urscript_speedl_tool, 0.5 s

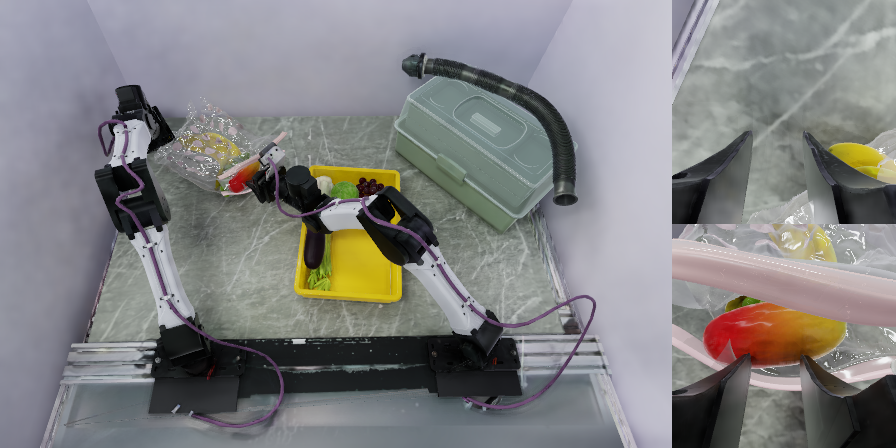R -203 868 652, -80 7 59, 60 1 80, 38. L -480 885 786, -21 76 62, 86 -16 48, 39. Camera 942, 1 86 51, 100 -1 0

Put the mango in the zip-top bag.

speedl(in_tool([-0.004, -0.073, -0.038, -0.19, 0.00, 0.00]), a=5) # right
rq_move(145) # right
speedl(in_tool([-0.033, -0.002, -0.019, 0.12, -0.14, -0.04]), a=5) # left
rq_move(139) # left
